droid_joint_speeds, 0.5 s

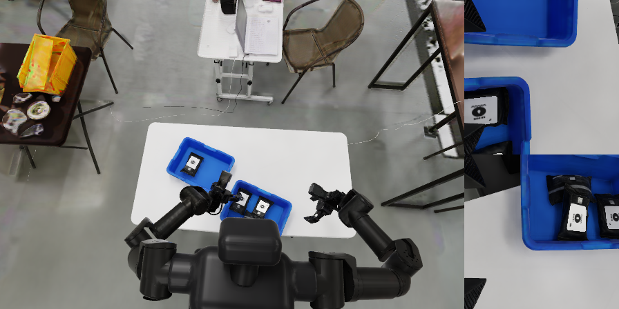R joints -13 -67 40 -98 -18 27 51, 308 -325 135, -2 41 -91, 92 -35 -18, 104. L joints -18 30 -44 -102 58 51 29, 395 54 113, 46 -29 -84, -42 -90 8, 104. Camera 23 33 1507, 37 2 -93, 6 -100 1

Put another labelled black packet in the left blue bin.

[0.00, 0.00, 0.00, 0.00, 0.00, 0.00, 0.00, 0.00, 0.17, -0.44, -0.15, 0.10, -0.15, -0.03, 0.15, 0.00]
